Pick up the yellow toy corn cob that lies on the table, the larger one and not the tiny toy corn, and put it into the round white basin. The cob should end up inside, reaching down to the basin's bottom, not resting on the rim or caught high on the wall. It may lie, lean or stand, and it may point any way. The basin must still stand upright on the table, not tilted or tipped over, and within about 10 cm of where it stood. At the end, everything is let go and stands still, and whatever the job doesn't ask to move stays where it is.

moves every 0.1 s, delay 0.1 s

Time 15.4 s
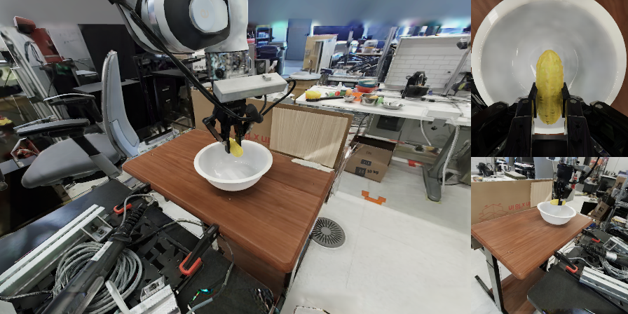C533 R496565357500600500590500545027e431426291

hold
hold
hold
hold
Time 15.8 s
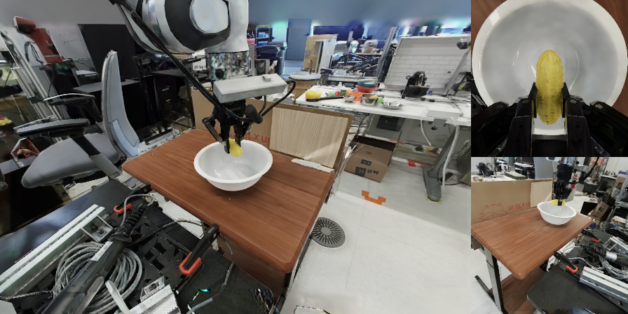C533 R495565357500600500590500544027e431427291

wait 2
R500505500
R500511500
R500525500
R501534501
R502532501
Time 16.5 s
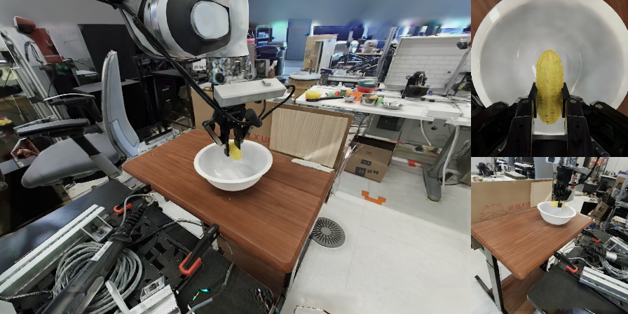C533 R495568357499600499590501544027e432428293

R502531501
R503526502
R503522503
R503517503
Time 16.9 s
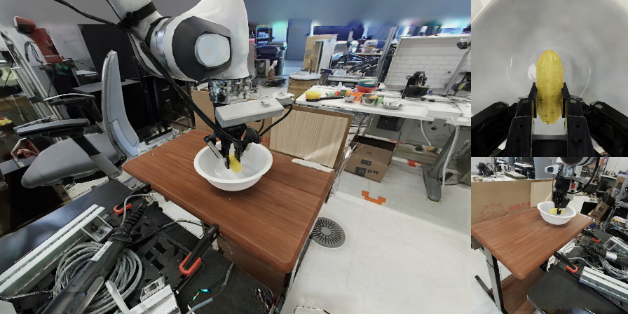C533 R495577356499600499590502544027e436431297

R503514503
R503512503
R503511503
R503511503
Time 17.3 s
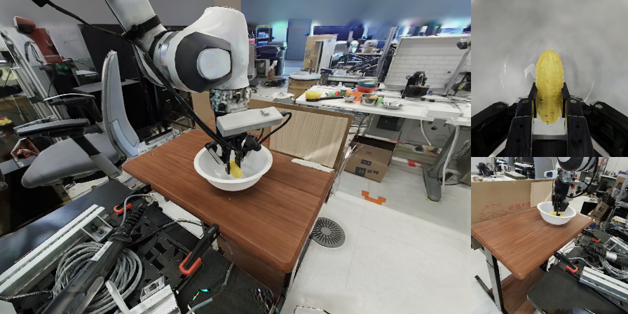C533 R495581356499600499590502544027e438433299

R503509503
R503509503
R503508503
R503506503
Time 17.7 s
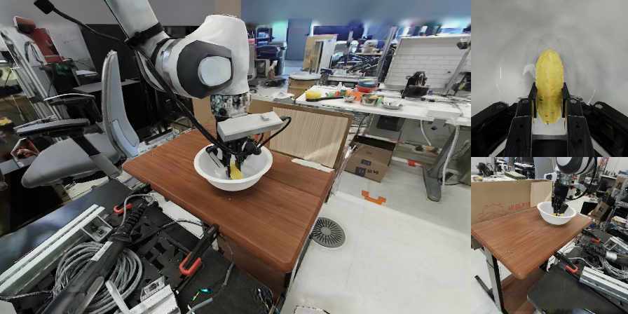C533 R495584356499600499590502544027e439435300

R503504502
R503502502
R502501502
R502501502
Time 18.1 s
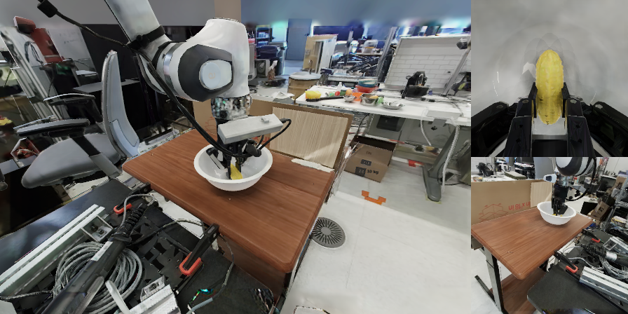C533 R495585356499600499590502544027e440435301

R502501502
hold
hold
hold
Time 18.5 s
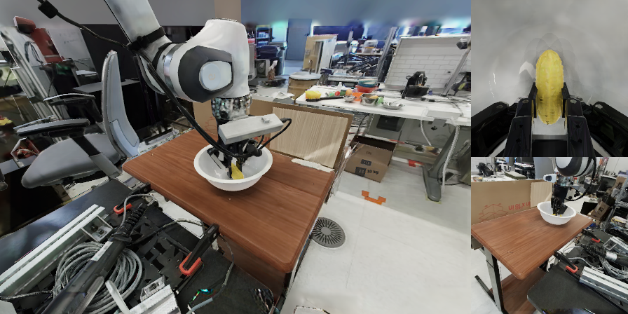C533 R496585357500600500590500544027e440435301

hold
R499500499
R498499499
R499499499
R499499499
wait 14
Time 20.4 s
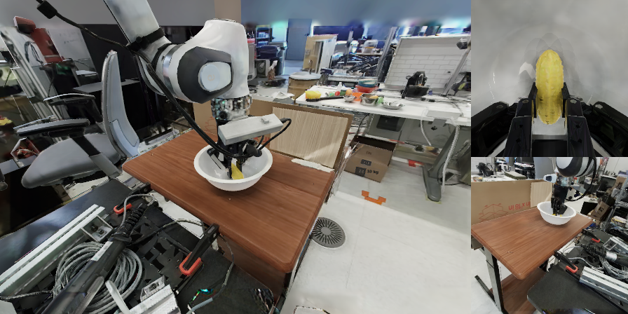C533 R496585357500600500590500544027e440435301

R499500499500500500525
R500500500500500500525
R500500500500500500525
R500500500500500500517
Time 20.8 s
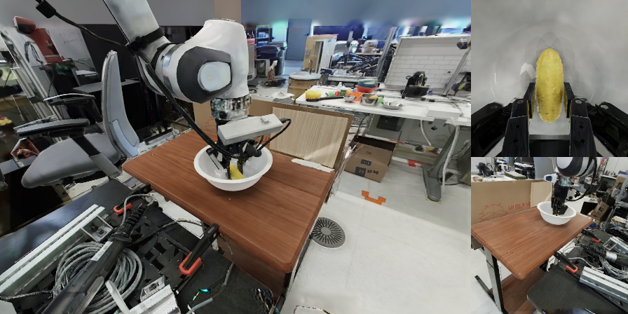C533 R495585357500600500590500544039e440435301

R500500500500500500507
hold
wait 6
R500491500500500500507
R500482500500500500507
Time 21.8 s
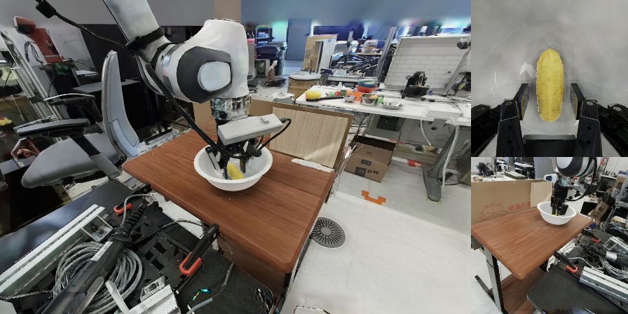C533 R495585357500600500590500544052e439435301

R500461500500500500525
R498444498499500501519
R497431497499500501530
R497425496499500501522
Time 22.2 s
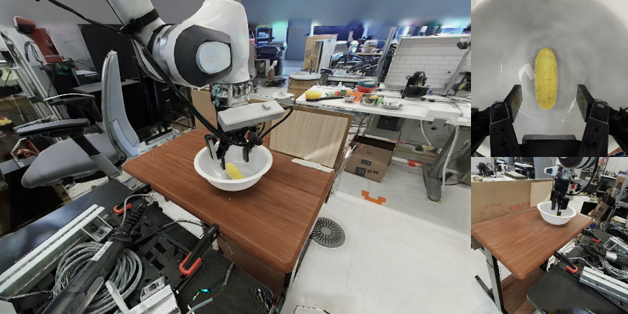C533 R496576358500600502590499544071e436431297

R497438494498500501513
R497453493
R498475493
R499491493
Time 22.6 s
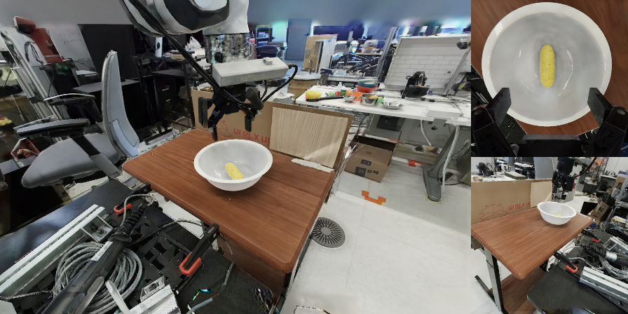C533 R496557359500600503590499545089e428424288

R500500494
R501503494
R501502495
R502502496
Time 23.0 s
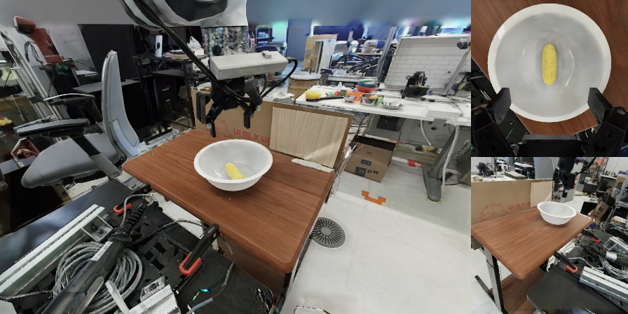C533 R495555358499600502590500545089e427424286

R503501496
R504501498
R504500499
R503500501
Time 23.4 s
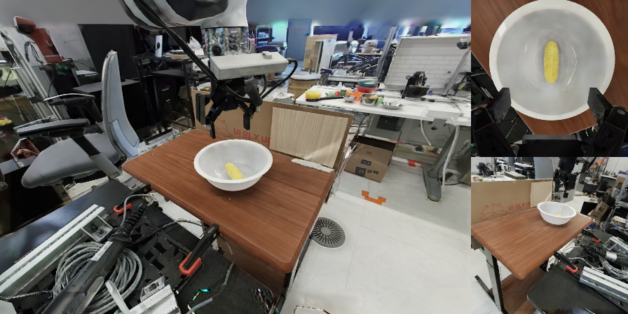C533 R495555357499600501589501545089e427424286

R502500502
R502500503
R501501502
R501501502
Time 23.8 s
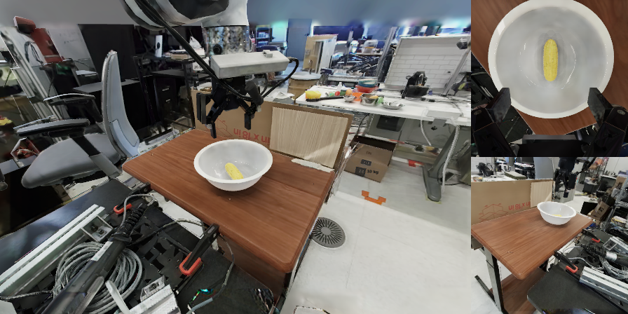C533 R495555357499600500590500544089e427424286

R500502501
hold
hold
hold
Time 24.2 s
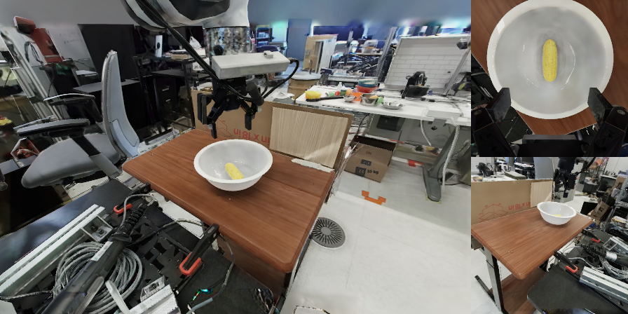C533 R496556357499600500590501544089e427424287

hold
hold
hold
hold
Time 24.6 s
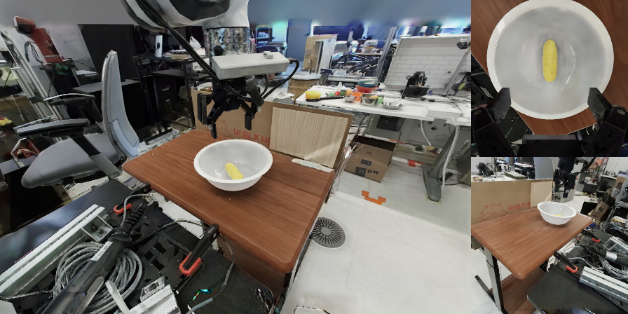C533 R495556357499600500590501544089e427424287

hold
hold
hold
hold
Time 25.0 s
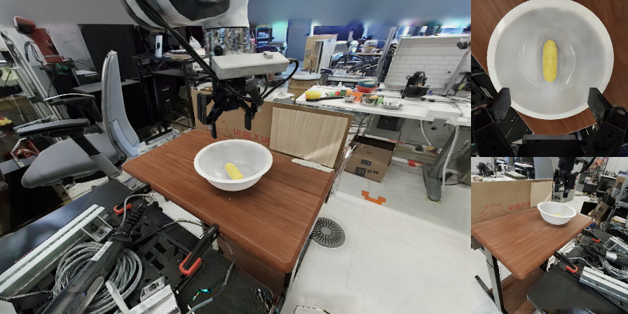C533 R495556357499600500590501544089e427424287

hold
hold
hold
hold
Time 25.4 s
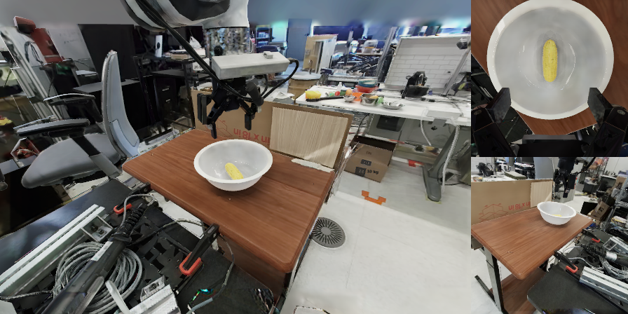C533 R495556357499600500590501544089e427424287

done
